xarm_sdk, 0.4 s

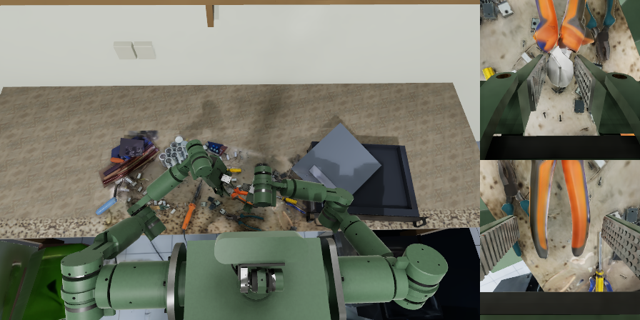R 321 -34 107, 2 5 -100, 91 -42 0, 83. L 363 62 112, -14 -31 -94, -92 40 0, 31. Camera -2 45 1283, 39 -3 -92, -2 -100 2
right.set_servo_cartesian([321.4, -34.1, 107.3, -179.8, -2.9, 65.2])
right.set_gripper_position(826)
left.set_servo_cartesian([362.9, 62.2, 111.8, 179.9, -19.8, -113.4])
left.set_gripper_position(308)

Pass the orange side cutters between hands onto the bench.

right.set_servo_cartesian([321.6, -33.9, 118.7, -179.8, -2.9, 64.9])
right.set_gripper_position(847)
left.set_servo_cartesian([362.9, 62.2, 111.8, 179.8, -19.9, -113.5])
left.set_gripper_position(0)
